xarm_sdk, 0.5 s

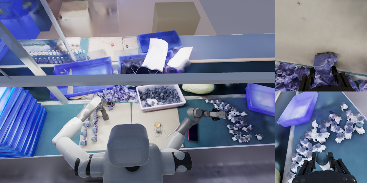R 335 -665 152, 6 -91 -40, -92 11 -38, 28. L 521 186 26, 34 -24 -91, -2 96 -26, 41. Camera -93 -19 1209, 53 -3 -85, -4 -100 0
right.set_servo_cartesian([334.9, -664.8, 152.4, -136.9, -56.6, -134.7])
right.set_gripper_position(323)
left.set_servo_cartesian([520.6, 185.7, 25.7, -163.9, 18.6, -173.3])
left.set_gripper_position(481)

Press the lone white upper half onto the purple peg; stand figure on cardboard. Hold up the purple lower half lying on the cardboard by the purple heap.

right.set_servo_cartesian([333.2, -666.5, 155.3, -136.5, -57.3, -135.2])
right.set_gripper_position(0)
left.set_servo_cartesian([521.6, 185.6, 25.7, -163.9, 18.6, -173.3])
left.set_gripper_position(491)
